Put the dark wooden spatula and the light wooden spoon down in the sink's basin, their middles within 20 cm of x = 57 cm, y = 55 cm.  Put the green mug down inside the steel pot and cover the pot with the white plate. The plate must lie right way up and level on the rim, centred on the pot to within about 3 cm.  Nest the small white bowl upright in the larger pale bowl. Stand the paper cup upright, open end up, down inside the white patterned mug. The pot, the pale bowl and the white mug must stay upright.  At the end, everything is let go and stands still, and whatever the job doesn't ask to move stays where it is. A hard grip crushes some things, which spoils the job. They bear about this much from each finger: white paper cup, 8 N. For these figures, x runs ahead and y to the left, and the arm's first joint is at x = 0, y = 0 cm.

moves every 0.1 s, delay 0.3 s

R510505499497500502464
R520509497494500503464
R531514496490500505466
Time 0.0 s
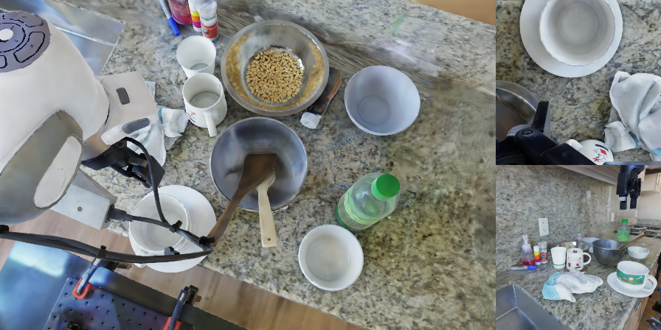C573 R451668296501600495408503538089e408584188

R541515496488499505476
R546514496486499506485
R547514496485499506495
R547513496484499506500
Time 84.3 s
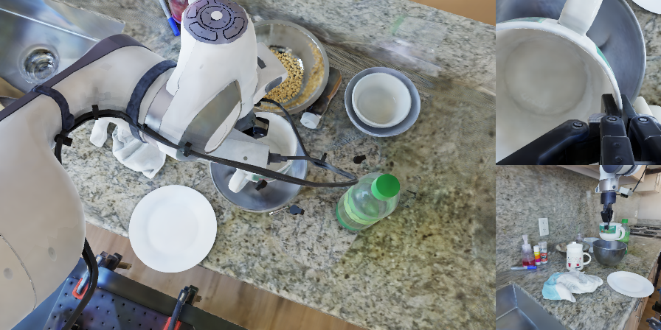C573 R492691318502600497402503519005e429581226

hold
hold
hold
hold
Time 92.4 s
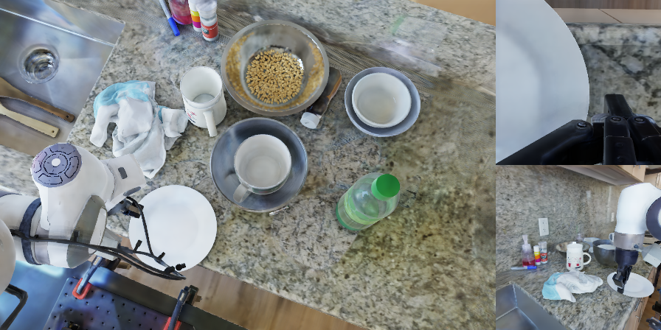C573 R432738295500600500406500535001e421581229

R499502505
R501501504
R502501502
hold
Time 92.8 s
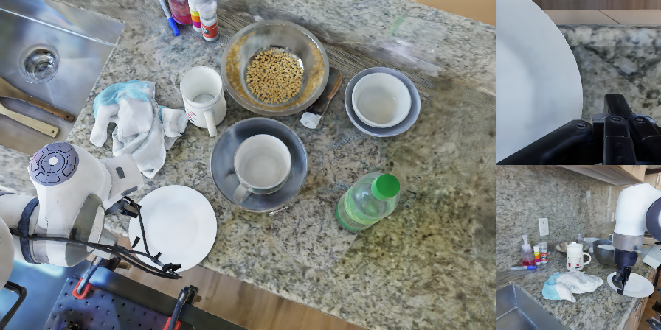C573 R430739296500600500407500536001e421581231

hold
hold
hold
hold
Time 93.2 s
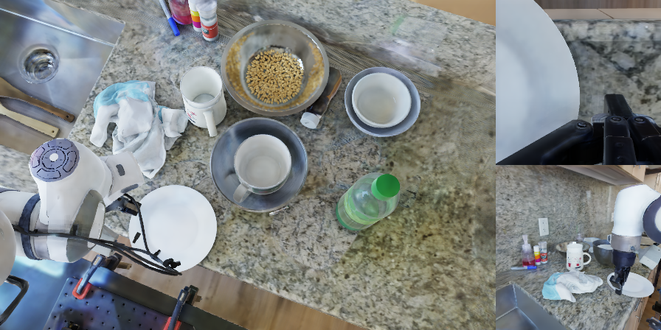C573 R430739297500600500407500537001e421581232

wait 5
R501504498
R501508497
R502512496500498500500
R503515495
R507513495
R510510494
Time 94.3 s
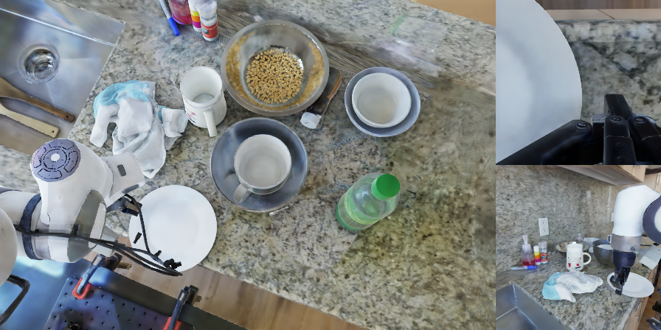C573 R431740296500600499407500537001e421582233

R515506494
R519504493
R522503492
R524503490
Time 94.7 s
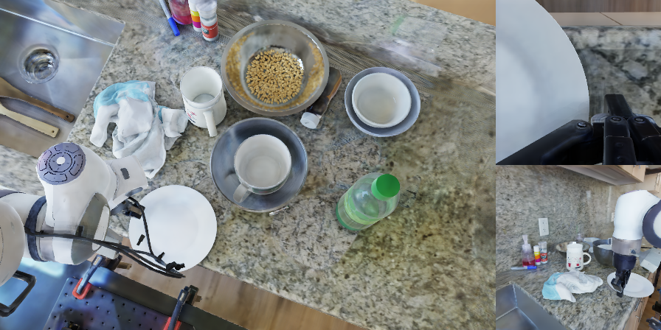C573 R432743295500600498407500536001e422582235

R524503489
R524503488
R524502488
R524502488
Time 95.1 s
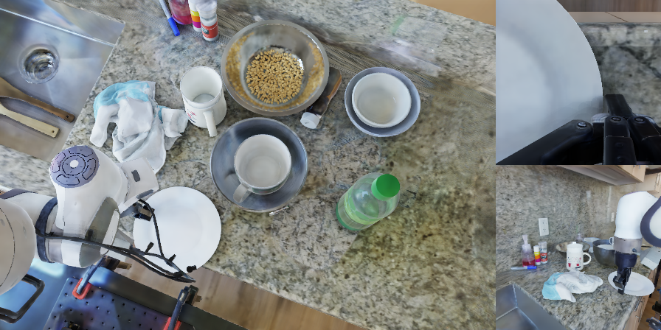C573 R437743294500600498407501536001e423582235

R523502488
R523502488
R523502488
R523502488
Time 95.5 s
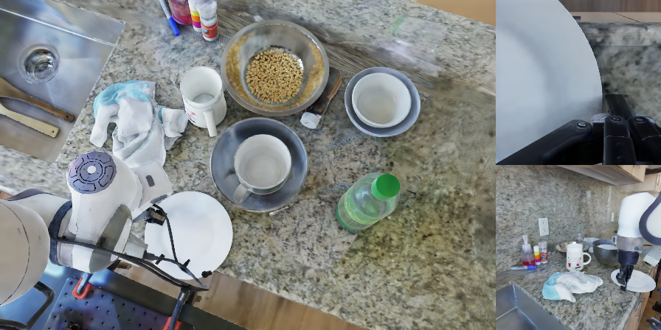C573 R444743291500600498407501536001e425582235

R517501490
R511501493
R505487495
R503473495501499499500
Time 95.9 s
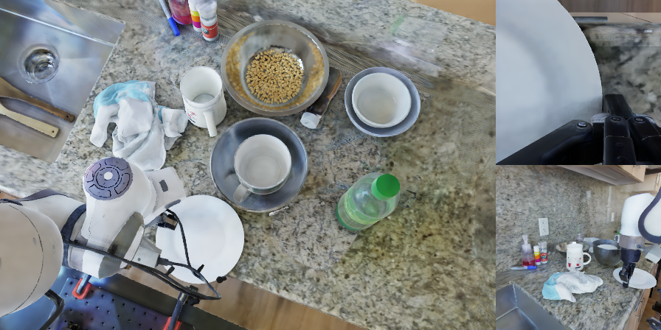C573 R449743289500600498407501536001e426582234

R502456491499497492532
R500442485497496486532
R499446480496496480529
R499456477496495477520
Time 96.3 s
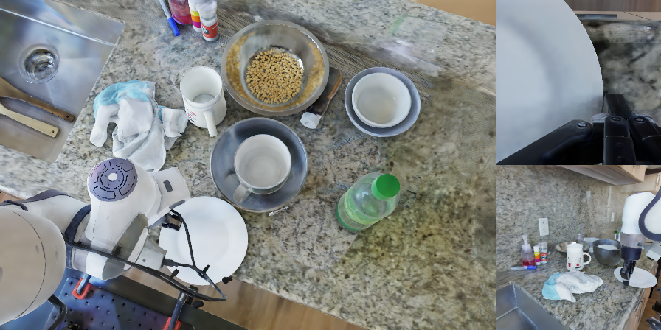C573 R451740289502600498406502533004e425581228

R501475474495495475511
R504490474494495475500
R506503475493495475500
R507511478493495475500
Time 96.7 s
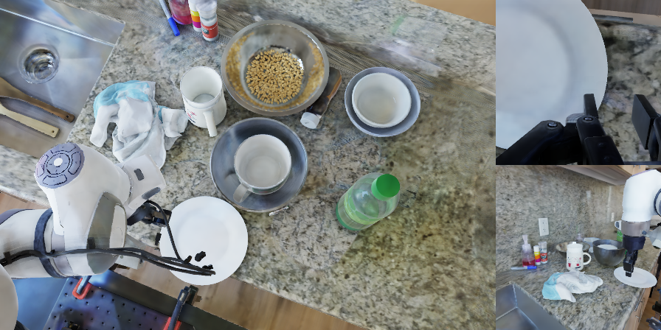C573 R451727287519598494406520526032e419579214

R507517480493495475500
R505521482493495476500
R503523483493494477500
R502524486493494477500
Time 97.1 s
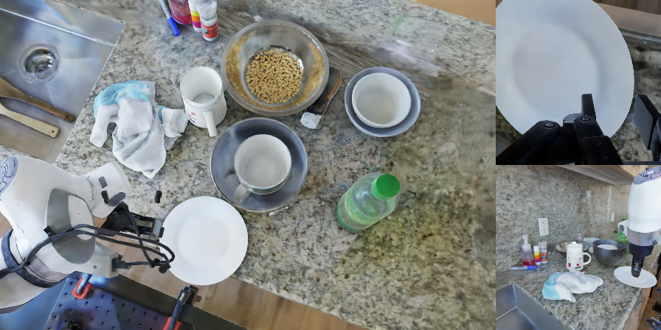C573 R452727280548587491414549516033e413579214

R500521487493494478500
R497519487492494478500
R492513483492494478500
R489508479492493478500
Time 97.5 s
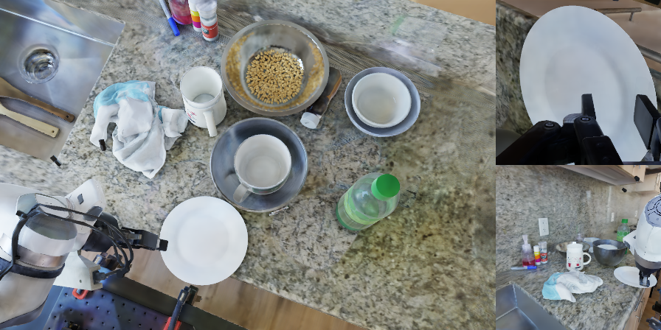C573 R454731274568573490428569508033e413580224

R488512477493494481500
R489515478494494484500
R491518480495496488500
R493522486496498493500
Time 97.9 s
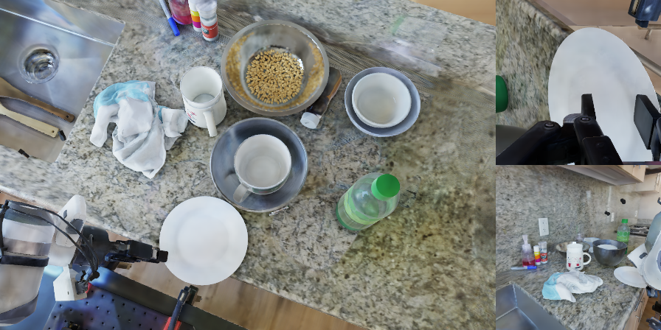C573 R455732268584553490446584498033e417584240

R494522491497499497500
R496521494e505523534
R497518495
R498516495
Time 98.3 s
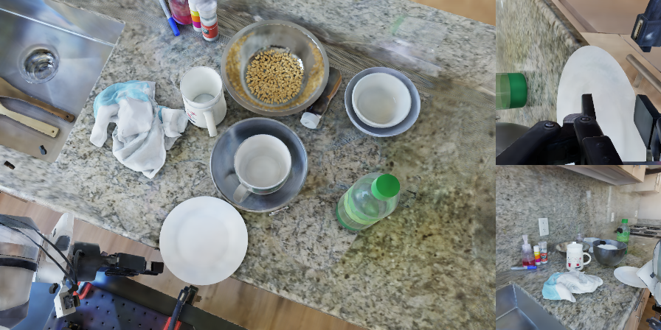C573 R454735263591542493458590493033e419591254

R498515496
R498515495
R497512495
R497509495
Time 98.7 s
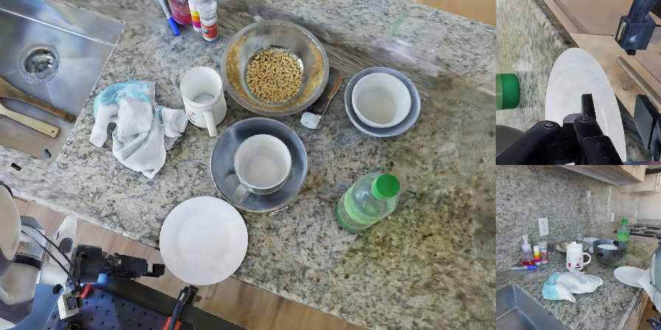C573 R454739263591541492458591492033e420595261

R497507496
R497505496
R497504496
R497504496
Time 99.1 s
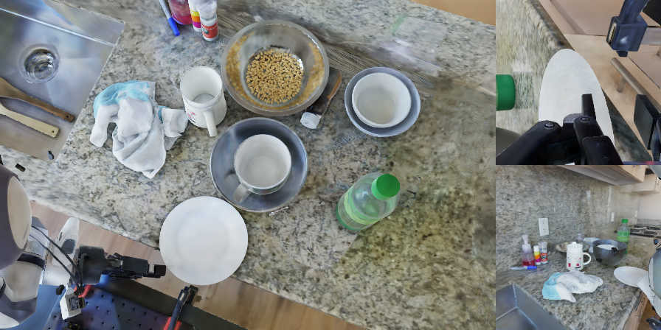C573 R454741262591541492458591492033e421597264

R497503497
R498503498
R499501498
R499500499
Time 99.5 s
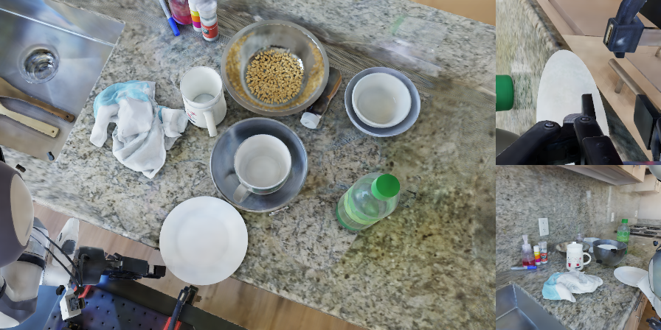C573 R454742262591541492458590491033e421598265

hold
hold
hold
R506500501
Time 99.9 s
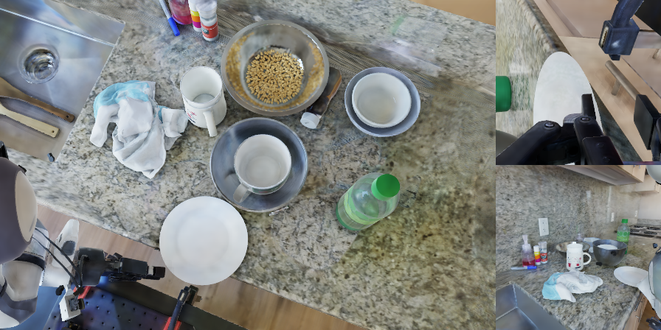C573 R453743261591541492458590491033e422599266

R513500503
R518501505
R522502506
R523503506
R523504505
R517503503
R510503501
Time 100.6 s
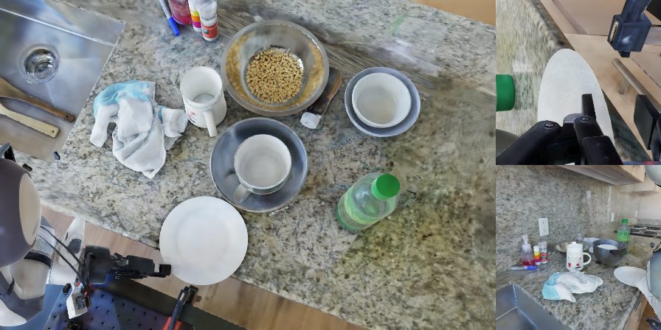C573 R457743263591540492459591491033e423599266

R505503500499501502468
R503503500499500502468
R503503500499500502471
R503503500498500502480
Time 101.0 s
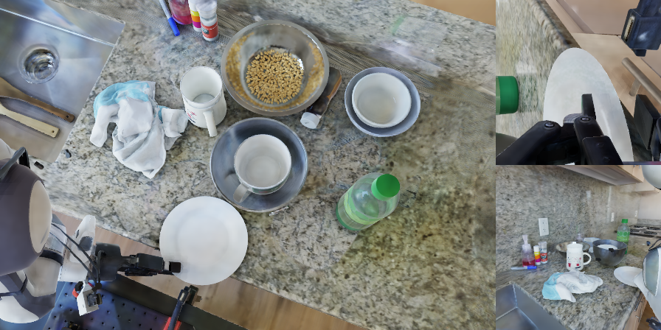C573 R461743264592539492460591492030e425599266

R503503499498500502490
R502503499498501502491
R501504499499501502492
R499504499499501502492
